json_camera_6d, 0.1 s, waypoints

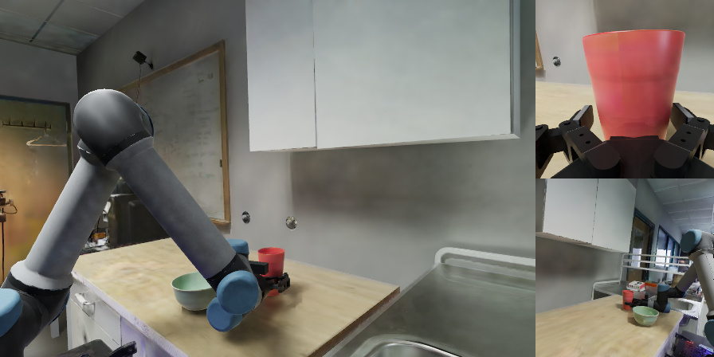R 13 296 942, 39 -2 92, 92 0 -39, 85. Camera 386, -2 -100 -4
{"arm": {"position": [0.013, 0.296, 0.942], "rotation": [-0.012, -1.000, -0.017, 0.920, -0.004, -0.391], "gripper": 0.085}}

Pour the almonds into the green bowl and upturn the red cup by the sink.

{"arm": {"position": [0.014, 0.297, 0.943], "rotation": [-0.013, -1.000, -0.019, 0.917, -0.004, -0.398], "gripper": 0.085}}
